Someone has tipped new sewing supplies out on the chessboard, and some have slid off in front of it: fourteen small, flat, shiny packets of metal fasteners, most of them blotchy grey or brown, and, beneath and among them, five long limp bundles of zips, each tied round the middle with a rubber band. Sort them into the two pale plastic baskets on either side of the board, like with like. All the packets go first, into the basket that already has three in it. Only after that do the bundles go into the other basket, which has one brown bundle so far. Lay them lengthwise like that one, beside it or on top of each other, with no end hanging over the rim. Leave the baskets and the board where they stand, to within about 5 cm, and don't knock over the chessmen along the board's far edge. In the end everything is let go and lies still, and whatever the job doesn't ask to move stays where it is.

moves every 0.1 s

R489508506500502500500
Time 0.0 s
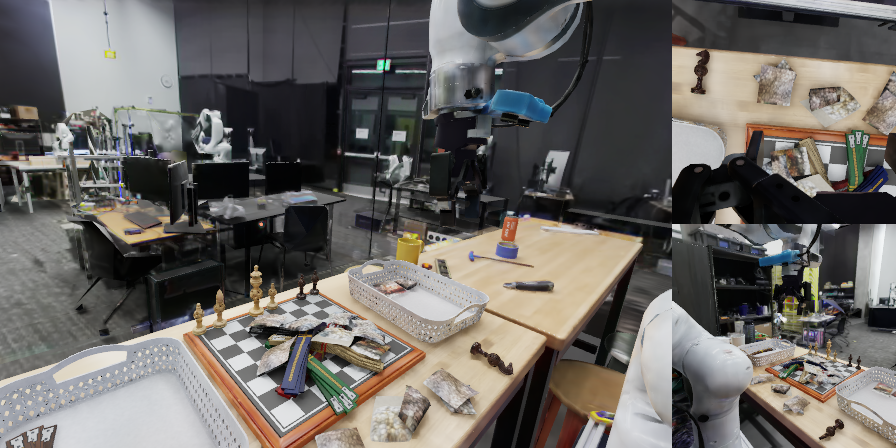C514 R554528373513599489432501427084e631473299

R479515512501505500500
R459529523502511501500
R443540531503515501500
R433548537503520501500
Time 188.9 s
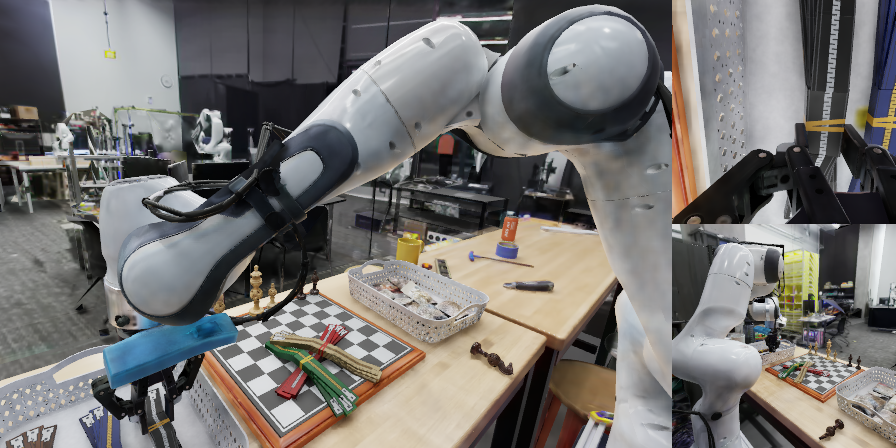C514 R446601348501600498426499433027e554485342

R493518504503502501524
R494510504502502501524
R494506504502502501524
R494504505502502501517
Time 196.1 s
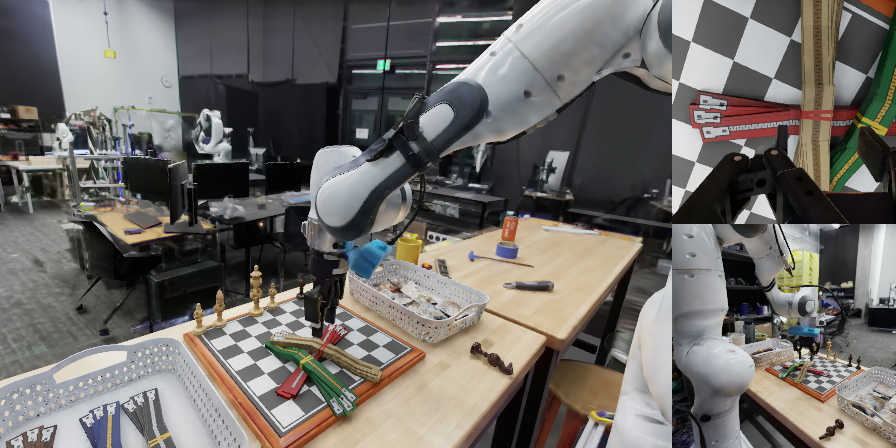C514 R504590395500600499460499408051e590466336

R505530501
R505525501
R505518501
R506514501
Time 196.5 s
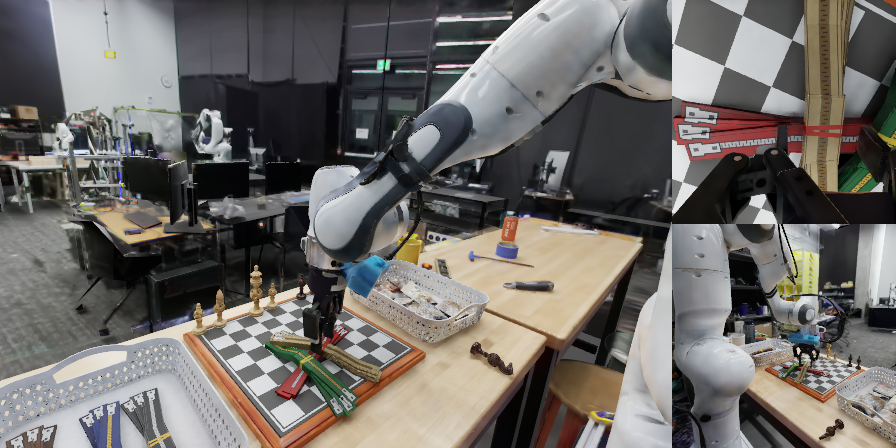C514 R504597395500600498460498408051e587468339

R506509501
R506505501502498500500
R507503501502498500500
R507501501502498500500
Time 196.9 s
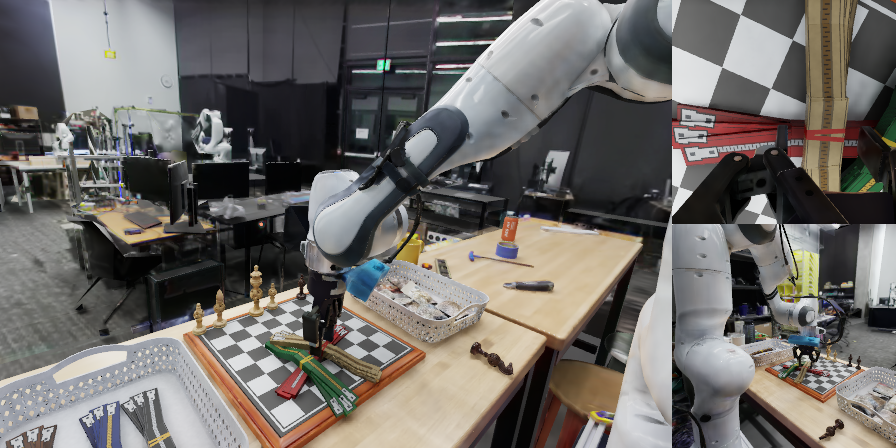C514 R504598395500600498460498408051e586468340

R507501501502498500460
R507501501502498500460
R507501501502499500460
R506500500502499500461
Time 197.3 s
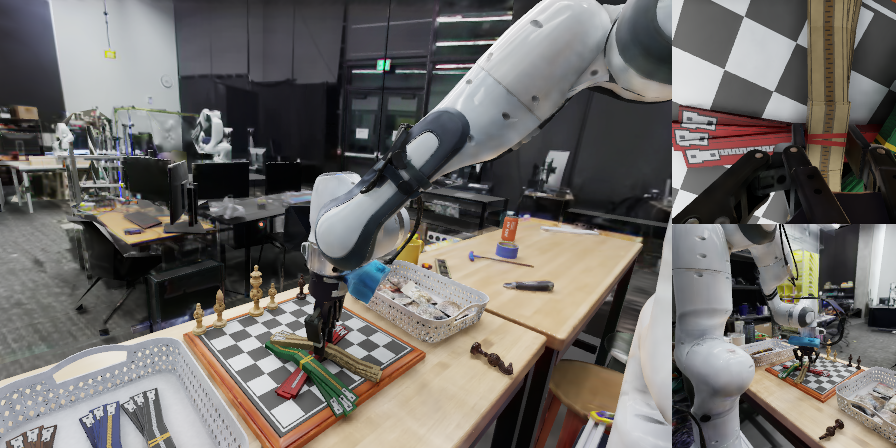C514 R504599395500600499461499408029e586468340

R504498500502499500470
R504498500501500500473
R503498499500500500473
R502498500500501500473
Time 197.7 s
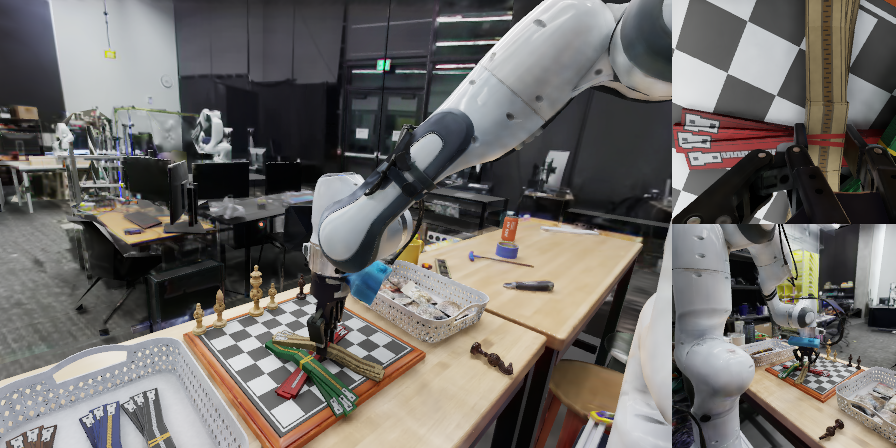C514 R505599395500600500462500407027e587468339

R500498500
R499498500
hold
hold
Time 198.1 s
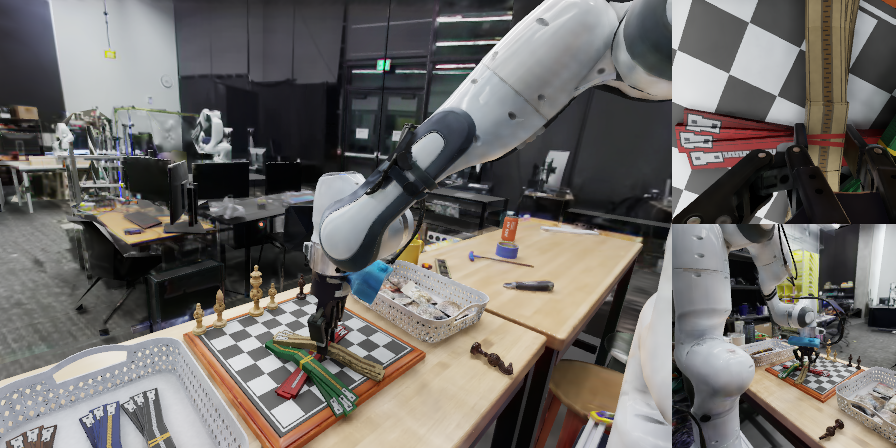C514 R506599395499600500462500408027e587468339

hold
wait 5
R499484500
R499468500
R499441499
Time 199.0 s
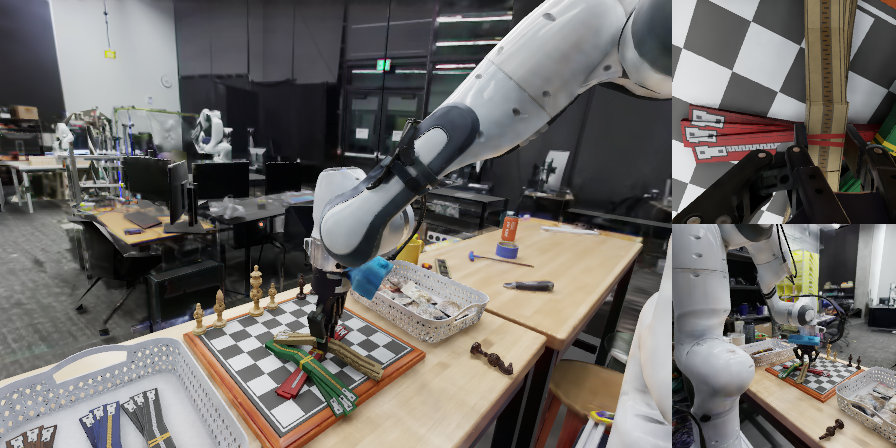C514 R505595395499600501462500408027e589467337

R499418497
R486409486499503499490
R473410475499506500490
R452435457498510500490
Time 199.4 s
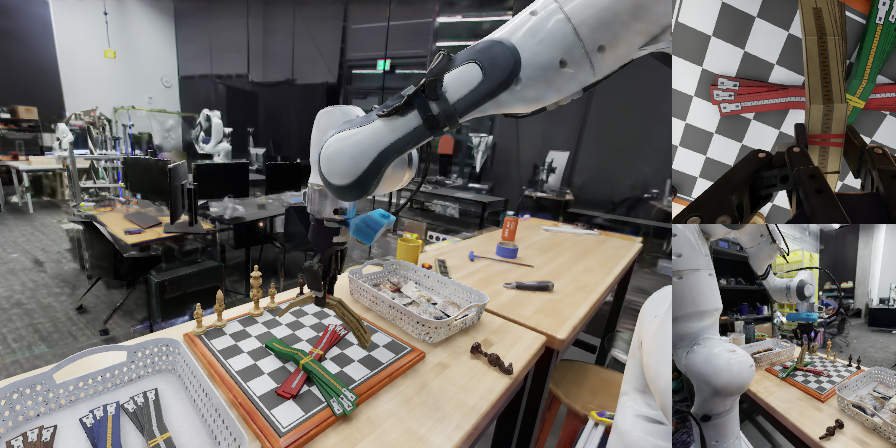C514 R502570393499600502458502409027e597465330

R435461444498512500490
R425486438497514499490
R419501437496515498490
R417507440496516497490
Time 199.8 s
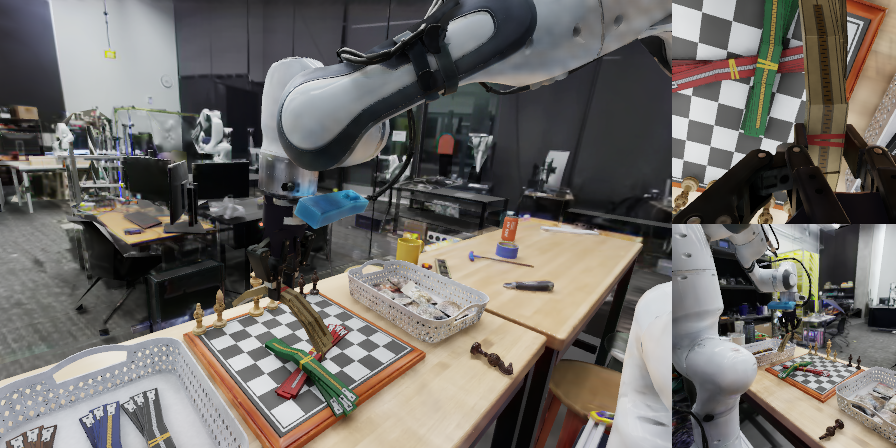C514 R483561373497600503445501417027e593465328

R415509444496516497490
R414508446497516497490
R413507446497515497490
R412507445497514497490
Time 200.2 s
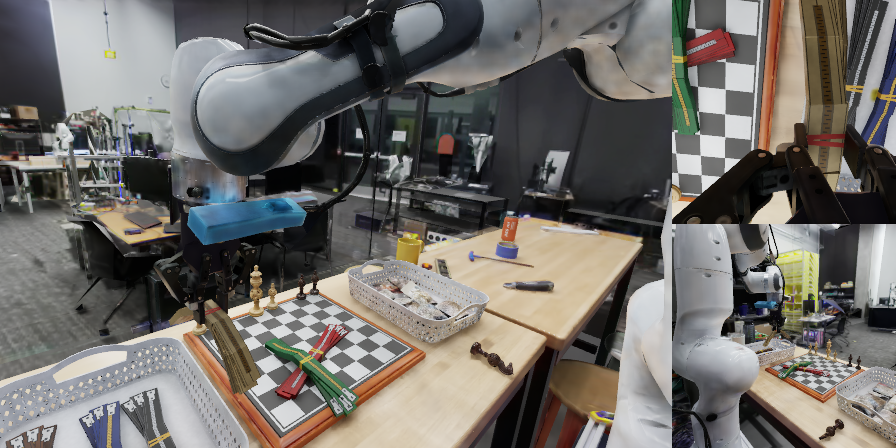C514 R461561354497600503432500427027e579470333

R412507444497513497490
R415521446497509497490
R418535448497506497490
R435558463497504497490
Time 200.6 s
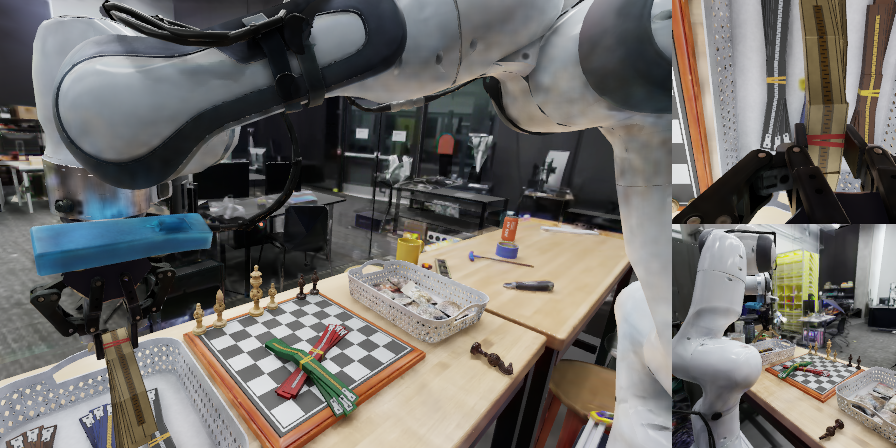C514 R439565337497600502426500433027e561479336

R452575476497502497490
R469580491498501497490
R478577499
R485565502
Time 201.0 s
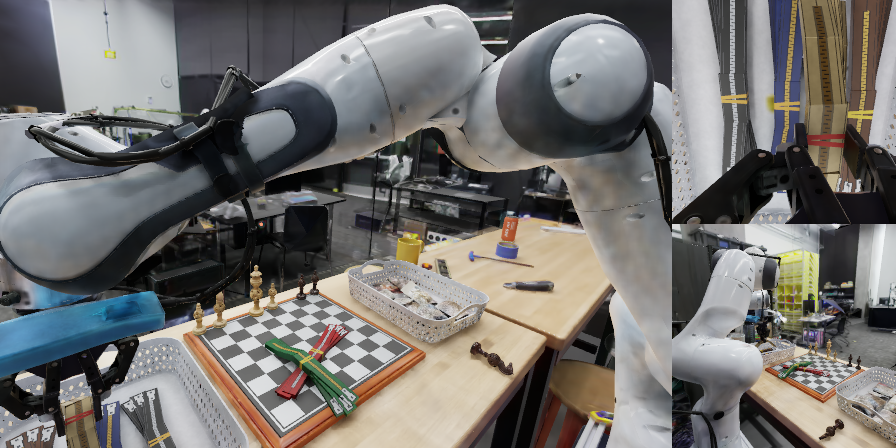C514 R432587332501600501425501434027e548489338

R488554501
R491541499
R493532499
R495522499500500501524
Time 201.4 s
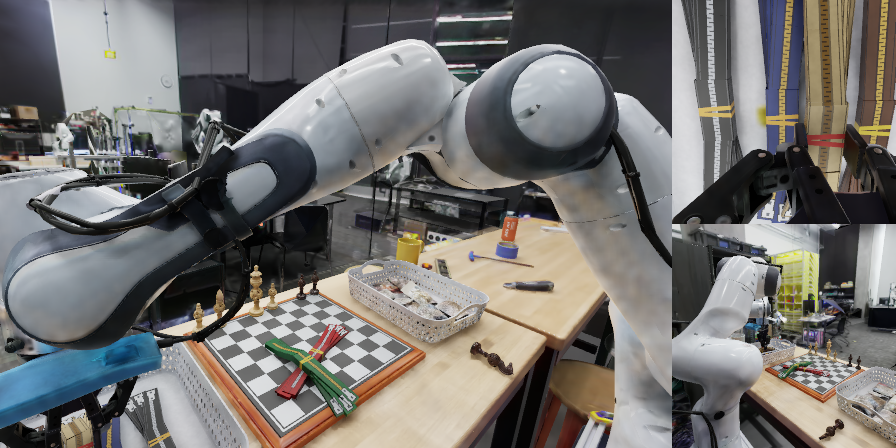C514 R431598333501600500425501434027e544494339

R495515499500500501524
R496510499500500500524
R497509499500500500517
R498509499500500500508
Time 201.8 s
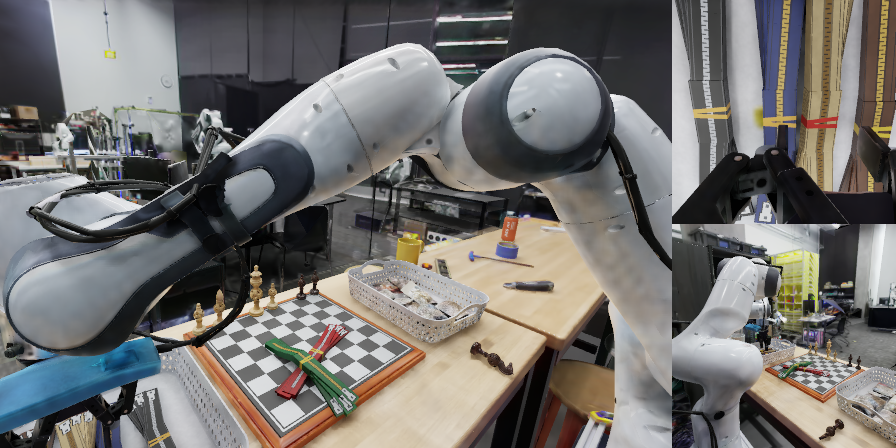C514 R430599333500600500425500434051e544494339

R498509500
R498509500
R498507500
R498505500
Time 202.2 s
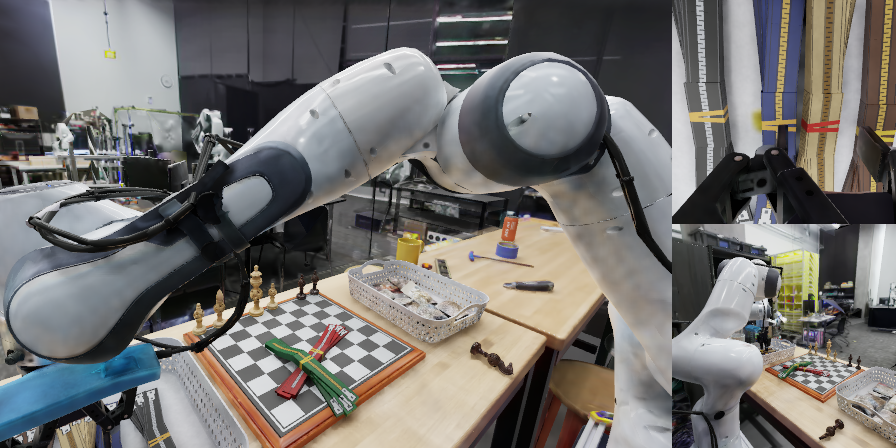C514 R430601332500600500425500434050e543495339

R498501500
R498499500
R498498500
R498498500
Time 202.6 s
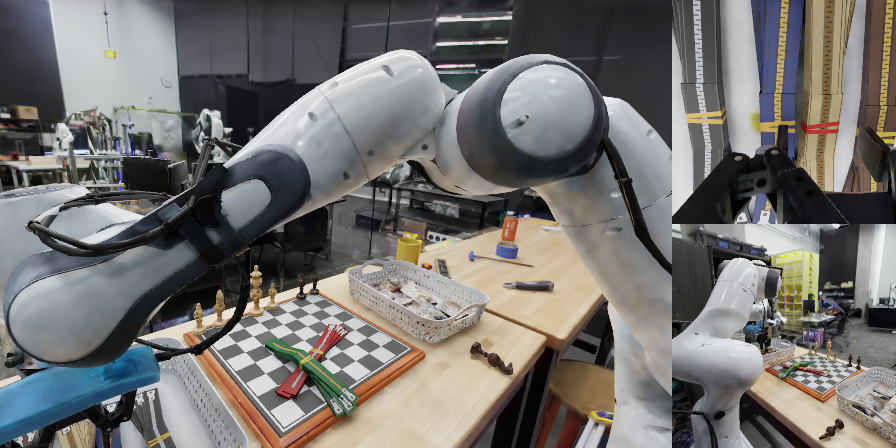C514 R430602332500600500425500434050e543495339

R499498500
hold
hold
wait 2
R501485500
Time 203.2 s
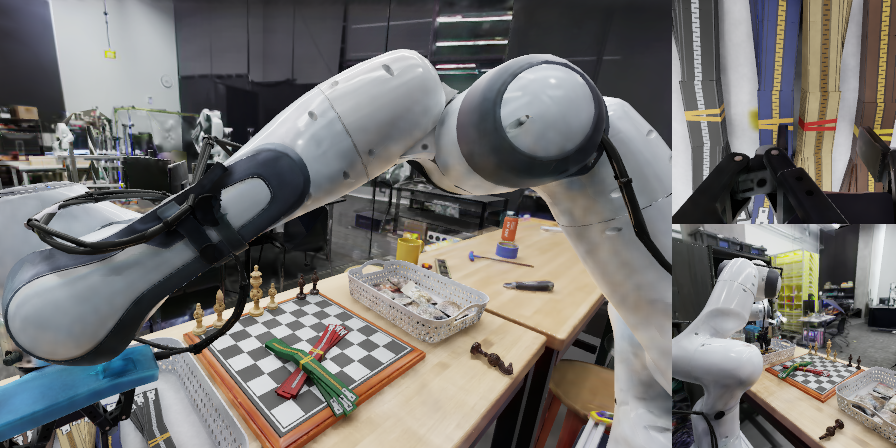C514 R429601332500600500425500434050e543495339

R501469500
R513446508
R528428515
R553434530
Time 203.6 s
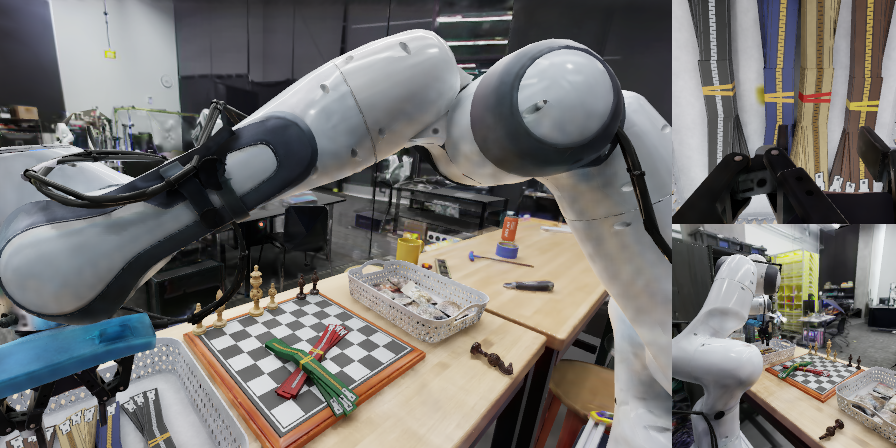C514 R429589336498600502424500435050e547491339

R574448542498498498500
R593472551498496498500
R603490553498496497500
R605499552499496499500
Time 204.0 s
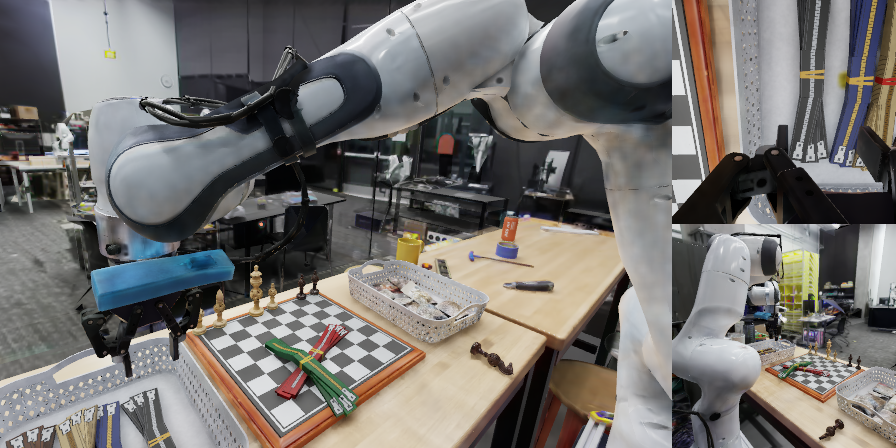C514 R448578353500600501425501434050e562478340

R603501550499496500500
R602501549499496501500
R600499548500496501500
R595499545500496502500
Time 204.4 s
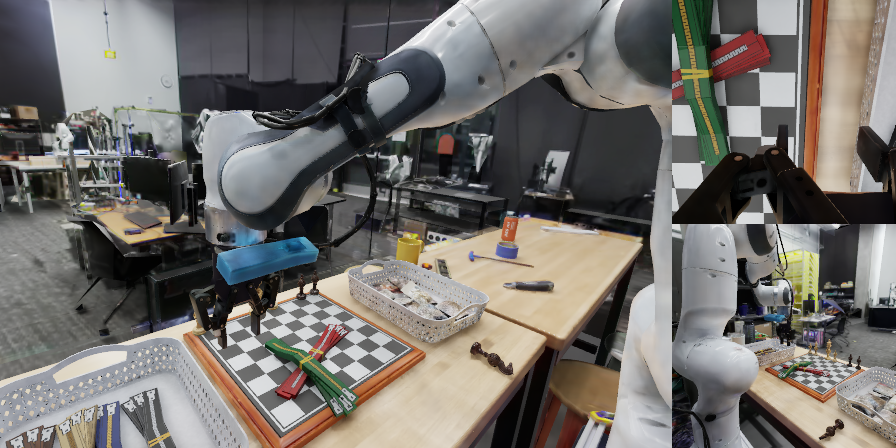C514 R473579371502600501426502432050e578470337

R590499541500497502500
R574499531500497503500
R560499522500498503500
R539500508499498503500
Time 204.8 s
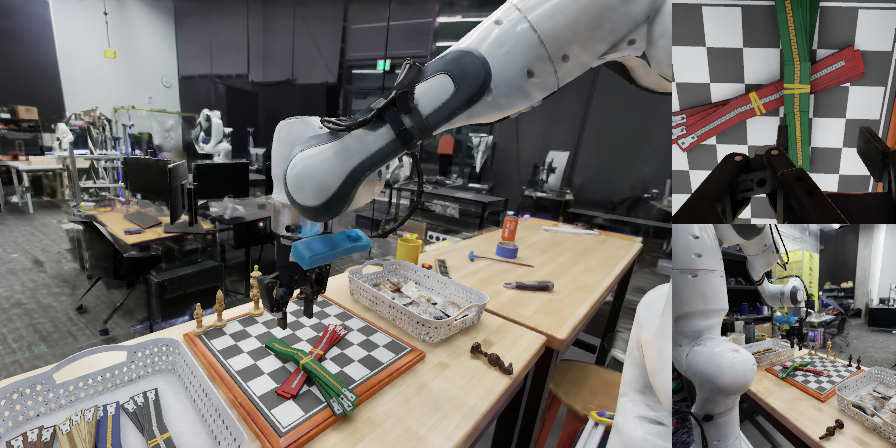C514 R492578384502600501427502432050e589466333

R524501499499498502500
R514501494499498502500
R509502494499498502500
R508502494499498502500
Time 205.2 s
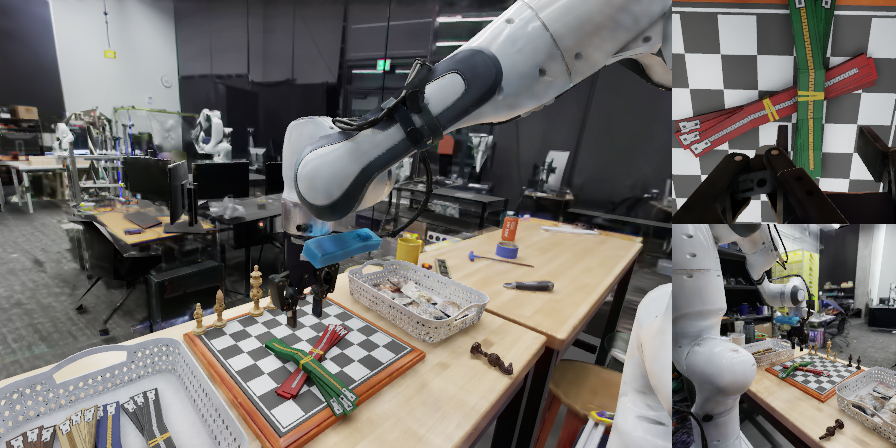C514 R495578384502600501427502432050e592466332

R508502495499498502500
R508501496
R506499498
R503498498
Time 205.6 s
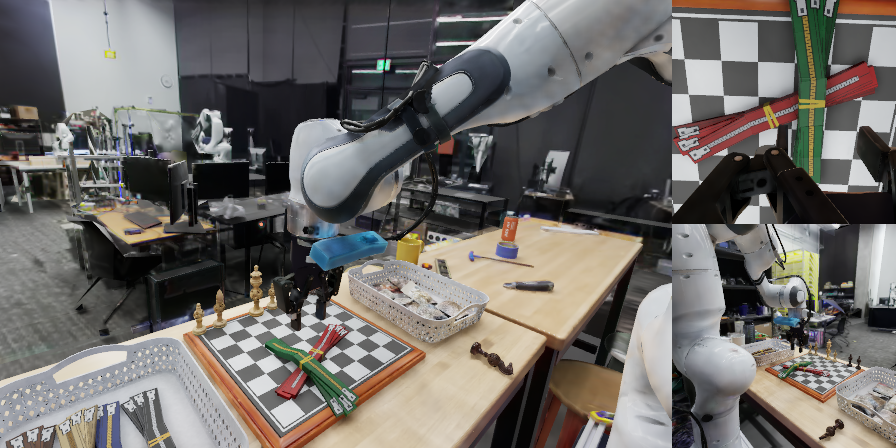C514 R497579383501600500428500431050e593465331

R501499499
hold
hold
R498501501
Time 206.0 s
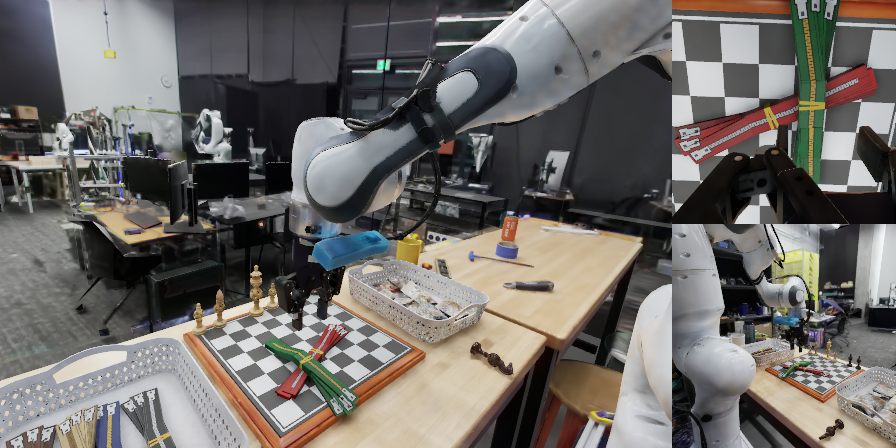C514 R498578383500600500428500430050e594465330

R498501501
R498501501
R498501501
R498501501
R498501501
R498501501
R498501501
R498501501
R498501501
R498500501
R498500501
R498499501
hold
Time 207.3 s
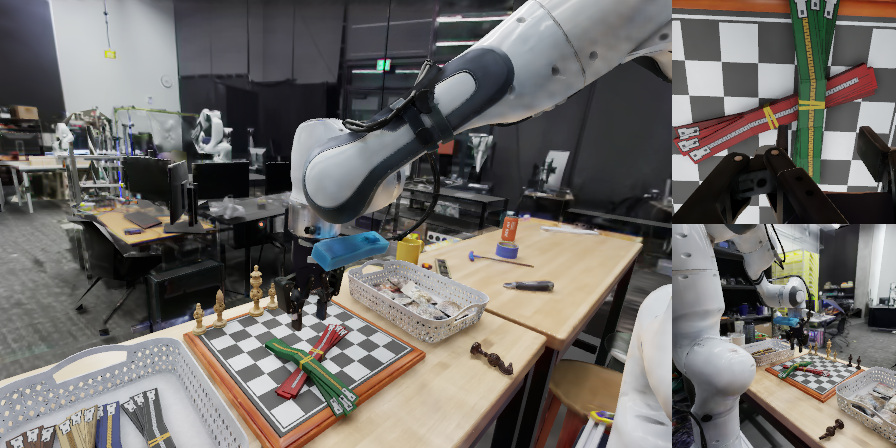C514 R497579383500600500428500430050e594465330

hold
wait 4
R500511500500499500500
R498523500
R498534501
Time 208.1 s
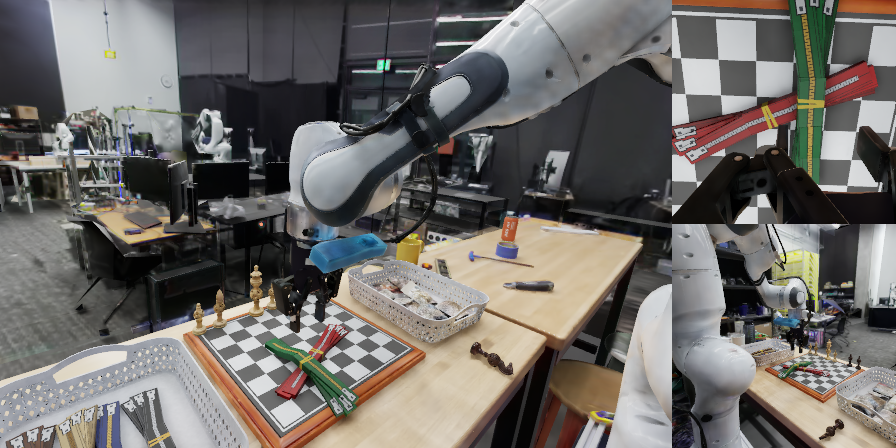C514 R496581384500600500428500430050e592466332

R499542501501498500500
R501541500
R503538500
R503530500
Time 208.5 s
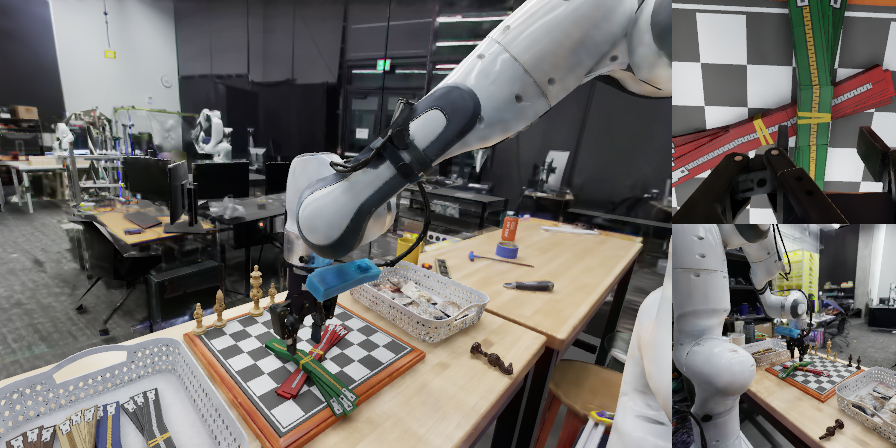C514 R495593384500600499429499430050e587467336

R504525500
R504518499
R504514499
R504509499
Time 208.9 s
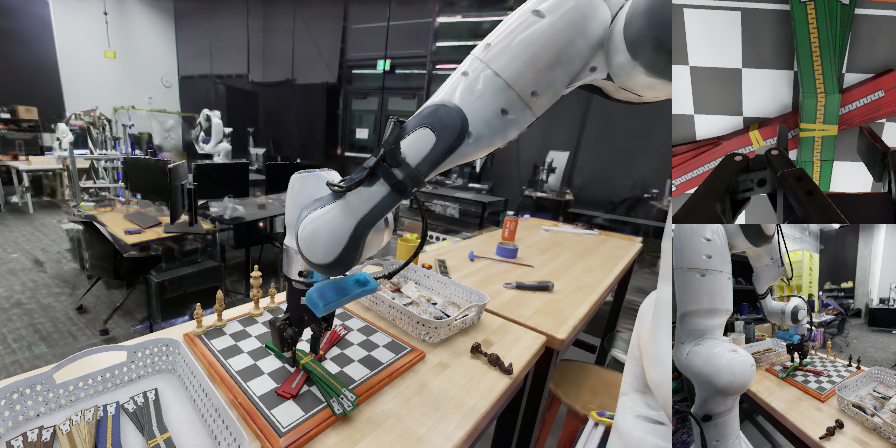C514 R495598384500600498429499430050e584468339

R505505499
R505503499
R505502499
R505502499502499500460
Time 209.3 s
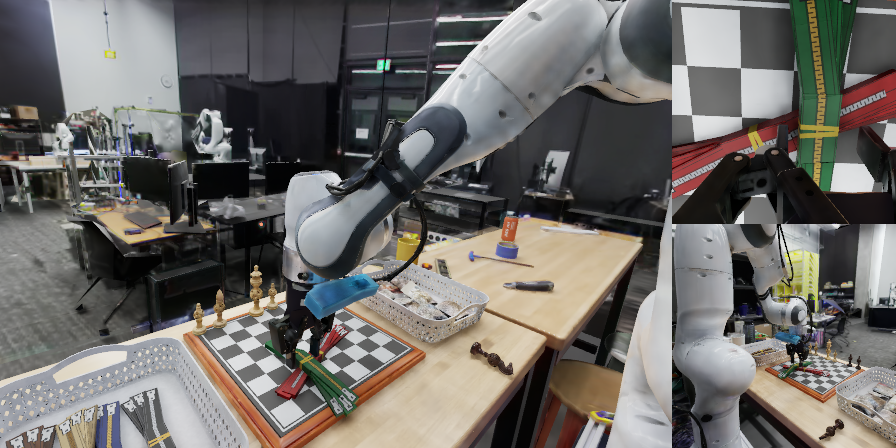C514 R495599384500600498429499429049e583468339

R505502499502499500460
R505501499502500500460
R504500499502500500462
R503498499501500500470
